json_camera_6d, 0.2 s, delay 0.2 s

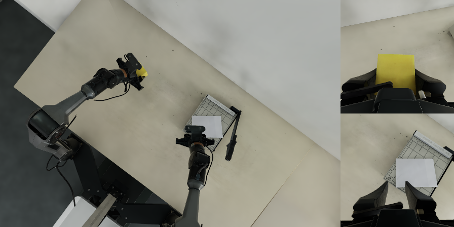R 107 94 976, 2 -34 94, 100 3 -1, 42. L -145 -188 980, 39 -25 88, 60 80 -4, 57. Camera 1040, 0 -5 -100
{"right": {"position": [0.107, 0.094, 0.976], "rotation": [0.026, -0.941, -0.337, 1.000, 0.031, -0.007], "gripper": 0.042}, "left": {"position": [-0.145, -0.188, 0.980], "rotation": [0.694, -0.549, -0.465, 0.604, 0.796, -0.038], "gripper": 0.057}}

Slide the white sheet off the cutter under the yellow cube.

{"right": {"position": [0.108, 0.090, 0.980], "rotation": [0.016, -0.941, -0.338, 1.000, 0.019, -0.004], "gripper": 0.041}, "left": {"position": [-0.160, -0.201, 0.978], "rotation": [0.675, -0.568, -0.472, 0.626, 0.779, -0.043], "gripper": 0.046}}
